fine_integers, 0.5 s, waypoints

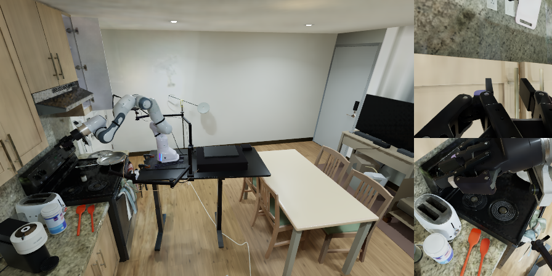R 589 551 635, 68 62 -40, -67 74 2, 38. Camera -328 1776 1212, -6 -91 -40, -100 6 0
58904,55095,63470,-7114,18807,4913,3792

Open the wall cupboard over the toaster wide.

60428,62802,64031,-7430,17875,5295,3787
